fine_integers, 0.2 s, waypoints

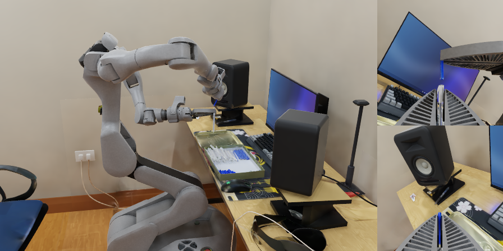R 516 147 258, 30 78 -54, 81 -51 -29, 4. L 491 126 193, 96 -27 11, -28 -77 57, 11. Camera 108 -1759 819, 13 93 -34, 99 -13 0
51611,14716,25803,-20853,-9506,-8889,433,49148,12553,19337,17277,2939,17724,1101

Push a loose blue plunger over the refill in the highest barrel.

51279,14547,25276,-20857,-9503,-8866,6,49152,12565,19309,17295,2958,17721,4
